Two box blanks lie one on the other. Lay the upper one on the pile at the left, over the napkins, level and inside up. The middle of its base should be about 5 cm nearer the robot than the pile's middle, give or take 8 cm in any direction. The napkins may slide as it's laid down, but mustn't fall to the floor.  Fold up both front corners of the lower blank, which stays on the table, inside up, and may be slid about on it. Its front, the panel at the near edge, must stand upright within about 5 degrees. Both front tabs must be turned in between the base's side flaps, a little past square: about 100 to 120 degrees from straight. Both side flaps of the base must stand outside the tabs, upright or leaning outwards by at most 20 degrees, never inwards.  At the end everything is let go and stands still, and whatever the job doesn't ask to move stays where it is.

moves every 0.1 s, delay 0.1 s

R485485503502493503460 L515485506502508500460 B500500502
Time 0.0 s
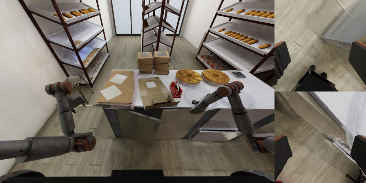C544 R611654358500596529575481563072e648630288 L385653359497596527576484564072e416635290 E500545

R470468507505485505460 L530471511505516499460
R466461509507483506460 L534464515506518499477
R466461508506483507464 L535465514506518500493e498490518
R465461508506482506478 L535464515506518500500e496489518
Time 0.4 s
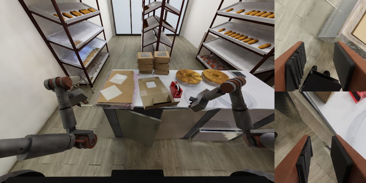C544 R599643360487593533562482576012e646627293 L396642363504594533587481545032e417631295 E500545

R465461509507482506500e495484524 L534465514506518499500
R465461508506483507500e495483524 L535464514506518499500
R466461507506483506500 L535464514506518499500
R480476506504490504500 L521479508503510500500
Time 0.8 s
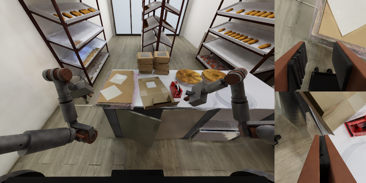C544 R584628362470589534543481588000e643622302 L410627369514591539596478519030e418626302 E500545

R494492503502498501500 L506494502e495498504
R500498501 Le494502501
R500497500
R500497501
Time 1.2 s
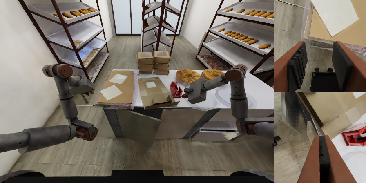C544 R581624363466587535539479590000e642620305 L414623371516590540597477513030e418624305 E500545

R500498501
hold
B501495497
B502491494
B503486492
B504483490
B505482490
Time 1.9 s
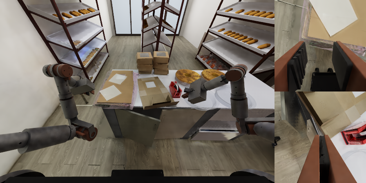C544 R583625363466587535539479590000e643621305 L416624371516590540597477513030e420624305 E500545

B505481489
B505481489
B505481489
B505481488
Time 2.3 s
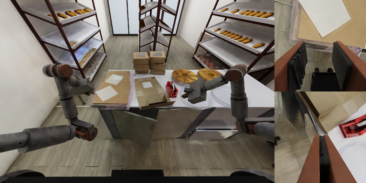C545 R582627363466587535539479590000e643624305 L416626370516590540597477513030e419627305 E500545

B505482489
B505482489
B505482488
B505482489
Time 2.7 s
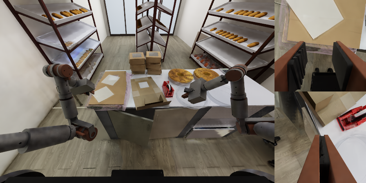C544 R582624361466587535539479590000e642621303 L416623370516590540597477512030e419624305 E500545

B505481489
B505481488
B505481489
B505481489
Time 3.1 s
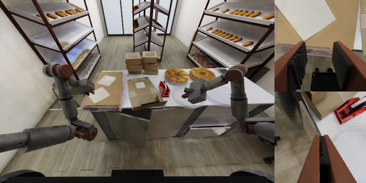C544 R582623363466587535539479590000e642619305 L416622371516590540597477512030e419623306 E500545

B504486491
B503491495
hold
hold
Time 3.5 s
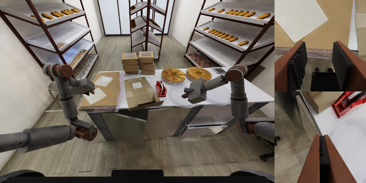C545 R581625359467587536540479589000e640621300 L415624369517590540597477511030e417624304 E500545

hold
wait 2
R497500501500498501500e500499501
R490502503500492501500e500498502
R480504505500486502500e500495504
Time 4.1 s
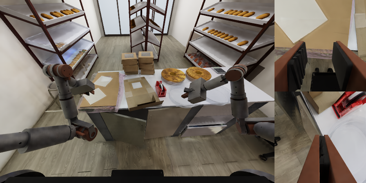C545 R580625360465587535537479590000e640621301 L415624369517590540597477511030e417624304 E500545

R471505506500481504500e501493506
R466507507501478505500e501492507
R464509508501477506500e501491507
R464511510502477508500e502489508
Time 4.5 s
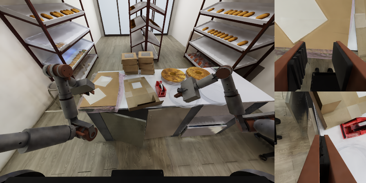C545 R566627362450584523510479597000e641618303 L415624369517590540597477511030e417624304 E500545

R467512512503479509500e503488508
R472514514504482508500e503488508
R477515517504486507500e502488508
R483516519505490507500e502488507
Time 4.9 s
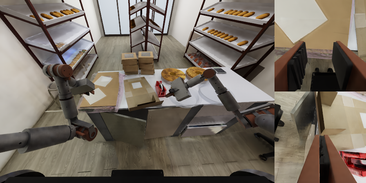C545 R553633368435575510484473595000e642613306 L415624369517590540597477511030e417624304 E500545

R489515520505493506500e503490506
R495515518504495503500e502491505
R498511515504497502500e501493504
R500507509503499501500e502496502
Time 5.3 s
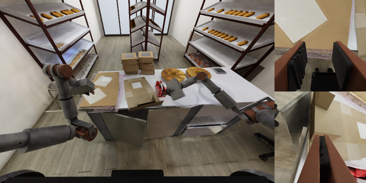C545 R548639376429570509477465591000e642609308 L415624369517590540597477511030e417624304 E500545

R501503503e501498501
hold
hold
hold
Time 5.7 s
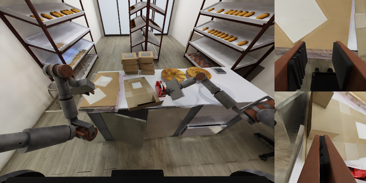C545 R548640378428569510476463590000e643609309 L415624369517590540597477511030e417624304 E500545

hold
R497505502
R495511503
R495513503
R495512503
R494513503
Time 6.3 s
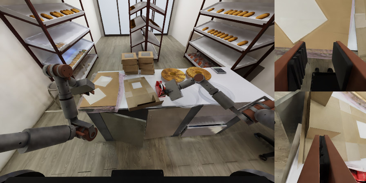C545 R547644379428569510477463590000e641610309 L415624369517590540597477511030e417624304 E500545

R494513503
R495512503
R495512501
R495513498
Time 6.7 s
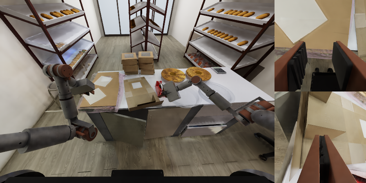C545 R545649381428569510477463590000e638612309 L415624369517590540597477511030e417624304 E500545

R495514497
R495514497
R496511497
R498509493
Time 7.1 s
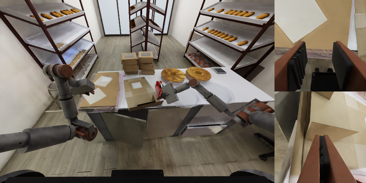C545 R543655380428569510477463590000e637614308 L415624369517590540597477511030e417624304 E500545

R500509490
R501506493
R502503492
R503502488
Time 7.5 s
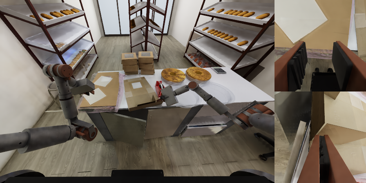C545 R542657376428569510476462590000e638616305 L415624369517590540597477511030e417624304 E500545

R504503488
R505493495
R507482501
R509470501
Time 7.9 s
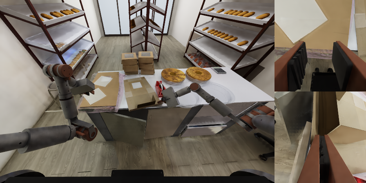C545 R544656373428569510476463590000e641616304 L415624369517590540597477511030e417624304 E500545

R510462500
R511459501
R511459501
R507476501
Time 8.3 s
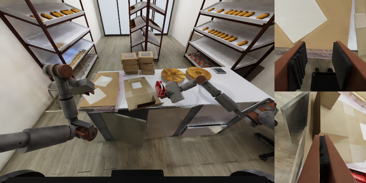C545 R548641373428569510476463590000e645610306 L415624369517590540597477511030e417624304 E500545

R502493501
hold
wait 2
L504499505502503500500e499500500
L518496516506511503500e496501501
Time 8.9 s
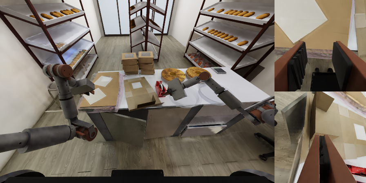C545 R550636374428569511477462589000e647607307 L415624370517590540597477510030e417624304 E500545

L537493528511522506500e492501503
L558492534515531507500e489501504
L577495531516537508500e487501505
L592503520516542508500e485501506
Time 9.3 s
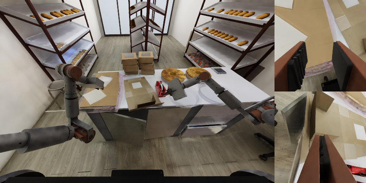C545 R550636374428569511477462589000e647607307 L435620382527583549595487471030e413625305 E500545

L601512504514543506500e485501505
L601523487512542504500e485501505
L594531473509539502500e486502504
L578537464505533501500e488501503
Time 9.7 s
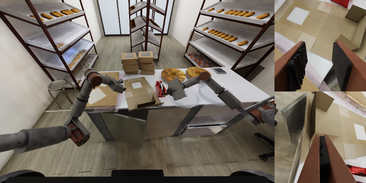C545 R550636374428569511477462589000e647607307 L478626381551576541559504419030e408625308 E500545

L562535463503527500500e490501502
L543529469502519500500e493501502
L523519480501511500500e495501501
L507508492500504500500e498500500
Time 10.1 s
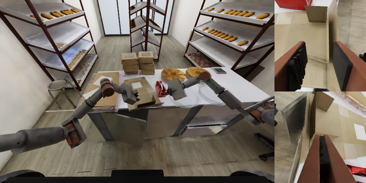C545 R550636374428569511477462589000e647607307 L501639367563574524527508404030e404626309 E500545

L501502499
hold
hold
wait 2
L503505500500500500487
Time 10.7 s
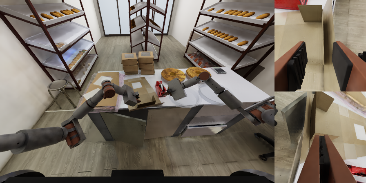C545 R550636374428569511477462589000e647607307 L503640366564574523525509403030e404626308 E500545

L506510501501499500487
L508512501501499501495
L508512500
L508512501e498499502
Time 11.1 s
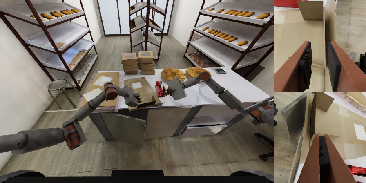C545 R550636374428569511477462589000e647607307 L504644367563574524526510404018e404627307 E500545

L508512501e497499502
L506511501501499500500
L507510501
L508511501
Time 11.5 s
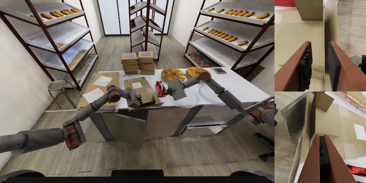C545 R550636374428569511477462589000e647607307 L508649367563574525527510404017e405627307 E500545

L509511502e500496505
L508511503e499495506
L504507502
L505508502
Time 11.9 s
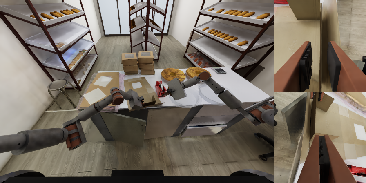C545 R550636374428569511477462589000e647607307 L511654367563574525527510404017e406626307 E500545

L508510503
L508511502
L508511502e501495506
L506507501e498494508
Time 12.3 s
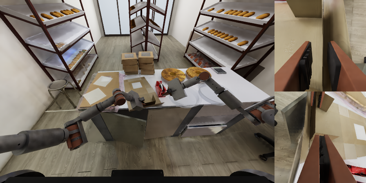C545 R550636374428569511477462589000e647607307 L514658369563574525527510404017e407626307 E500545

L502502501500500501482
L500501500500500500482
hold
hold
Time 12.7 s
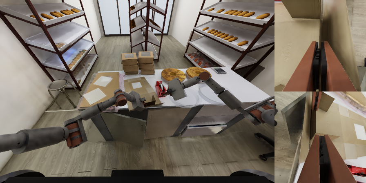C545 R550636374428569511477462589000e647607307 L516659369563574525527510404002e407624309 E500545

hold
L499486502498501503498
L498473504497501506498
L499462506497502509498
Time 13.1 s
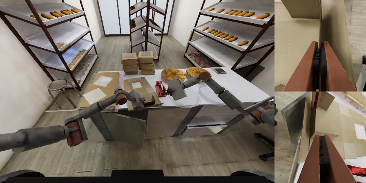C545 R550636374428569511477462589000e647607307 L514656369560577523526509404002e408621312 E500545

L500458506497503511498
L501455507498503511498
L500456506498503512498e518444528
L500456505498503512498e519439525
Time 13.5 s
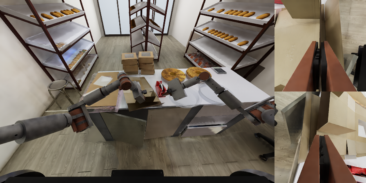C545 R550636374428569511477462589000e647607307 L513640371547587517521508402002e416604322 E500545

L498455507499503513498
L501473504499502507498
L503490501
hold
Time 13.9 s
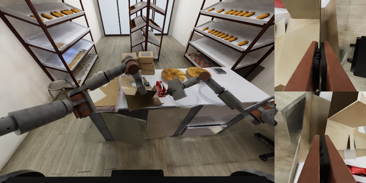C545 R550636374428569511477462589000e647607307 L514625373536592514516509402002e424585328 E500545

hold
hold
L493502502e494503501
L473506508498501499498e479510504
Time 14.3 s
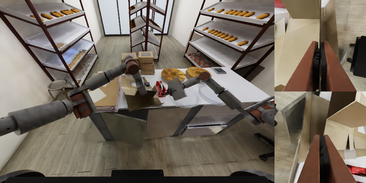C545 R550636374428569511477462589000e647607307 L514626373536592514516508402002e422586329 E500545

L447511516496501499498e459517506
L422513521495500498498e441522506
L403512522496501498498e426524502
L390508519497502498498e418522496
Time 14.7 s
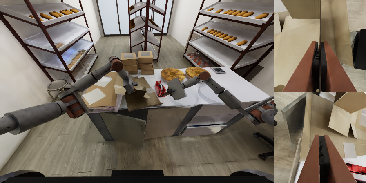C545 R551634374428569510476462589000e649606308 L490628379538592508515503401002e406591328 E500545

L384502513500502498498e415517489
L385496505502502500498e416512483
L394492498504503502498e424505479
L410489494505504502498e436500479
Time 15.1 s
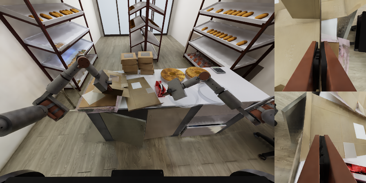C545 R551634374428569510476462589000e649606308 L443628382539592507509503400002e373597324 E500545

L432490492504503503498e452498481
L460493494503501502498e472497488
L485497498e489499495
L497500500
